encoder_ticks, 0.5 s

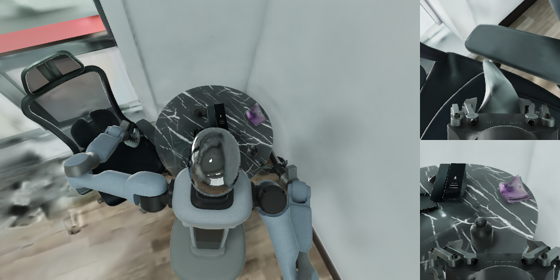R joints -118 70 70 136 26 -29 -31, 298 -321 153, 78 25 -58, 29 -96 -1, 103. L joints 9 -18 53 -71 -62 29 13, 506 537 -43, 41 0 -91, -36 -92 -16, 66. Camera -193 11 1282, 47 0 -88, 3 -100 1
705,2847,2841,3591,2347,1723,1693,103,2154,1838,2652,1236,1341,2380,2200,66

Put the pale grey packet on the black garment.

705,2847,2841,3591,2347,1723,1693,103,2236,1772,2635,1345,1203,2348,2085,26
